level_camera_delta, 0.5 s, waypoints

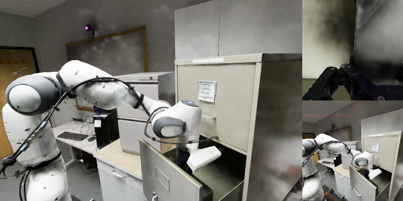R 113 478 549, -5 99 12, -86 2 -51, 62. Camera 756, -1 23 97, 100 5 0

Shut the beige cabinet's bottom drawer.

R497507492500497502517
